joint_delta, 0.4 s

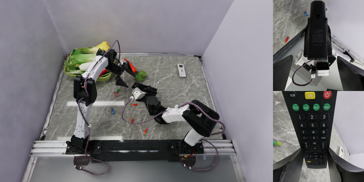R joints 50 94 31 52 32 -47, 338 -69 131, 94 32 -15, 30 -53 79, 48. L joints -17 133 123 -75 61 -31, 371 35 183, -21 -85 -49, 31 -53 79, 90. Camera -181 20 953, 52 -3 -85, -1 -100 2

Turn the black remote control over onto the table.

R500500500500500500455 L463449379630494424501
